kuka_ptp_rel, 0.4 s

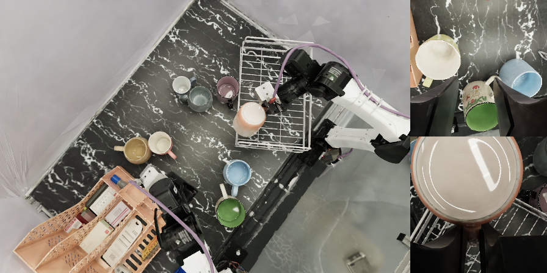R joints 0 72 71 -62 -47 -48, 255 -195 225, 30 74 -60, 90 -44 -9, 13. L joints -23 90 97 -69 0 -23, 309 154 235, 44 -19 -88, -5 -98 19, 39. Camera 278 68 1057, 9 -10 -99, -78 -62 0

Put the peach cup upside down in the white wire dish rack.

R: PTP_REL {A1 -4.44, A2 4.76, A3 2.65, A4 -10.95, A5 4.38, A6 -20.34}
R: GRIP(0.6)
L: PTP_REL {A1 -0.27, A2 -0.17, A3 -5.67, A4 3.90, A5 -0.37, A6 0.19}
L: GRIP(39.7)
